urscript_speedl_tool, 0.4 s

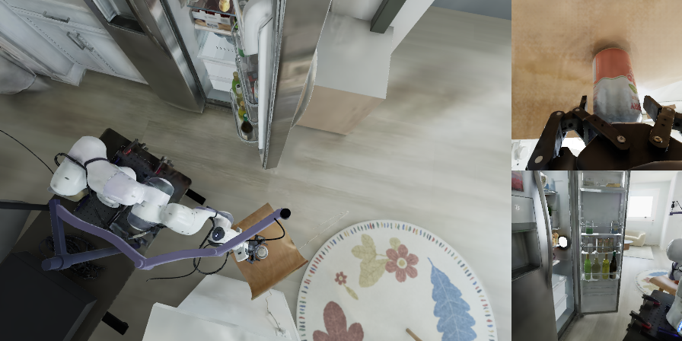R 44 1398 -154, 63 70 -32, 46 -1 89, 88. Camera 2054, 0 98 22, 100 0 0

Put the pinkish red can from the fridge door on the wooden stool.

speedl(in_tool([-0.065, 0.000, -0.142, 0.00, 0.00, 0.00]), a=5)
rq_move(1)
